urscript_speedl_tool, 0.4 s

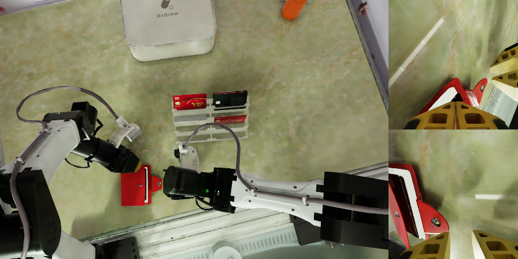R -62 785 -19, -55 83 -1, 83 55 3, 17. L -155 776 32, 68 68 -27, 62 -73 -30, 0. Camera 808, 0 99 17, 100 0 0

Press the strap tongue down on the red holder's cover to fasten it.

speedl(in_tool([0.001, -0.032, 0.017, 0.00, 0.01, 0.00]), a=5) # right
rq_move(184) # right
speedl(in_tool([0.001, 0.001, 0.000, 0.00, -0.01, 0.00]), a=5) # left
rq_move(255) # left
